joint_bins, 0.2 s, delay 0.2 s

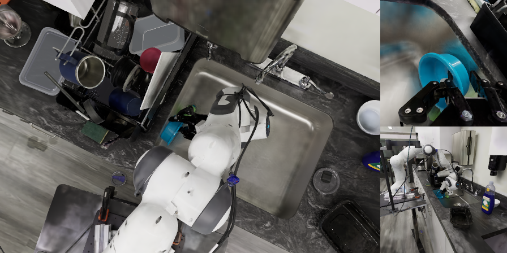R joints -19 58 -4 -99 53 105 -25, 493 -4 -37, -15 85 -50, 67 46 59, 36. Camera 307 -116 1304, 14 4 -99, 28 -96 0

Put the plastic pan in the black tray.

129 131 128 132 128 128 138 105
